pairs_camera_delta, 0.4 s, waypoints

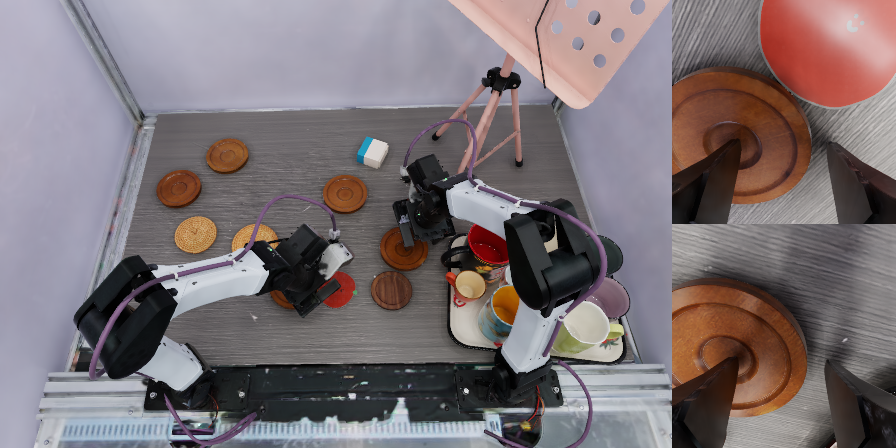R 191 40 1050, -10 26 96, 96 -21 16, 62. L -69 150 991, 30 24 92, 58 72 -37, 62. Camera 951, -2 -50 -86

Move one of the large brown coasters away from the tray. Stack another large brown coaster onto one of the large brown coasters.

R: position x=-1 y=+3 z=+1 rotation rx=-0.2 ry=-0.1 rz=+0.0 grip=-1 | L: position x=-2 y=+2 z=+2 rotation rx=-0.5 ry=-0.3 rz=-0.3 grip=-1
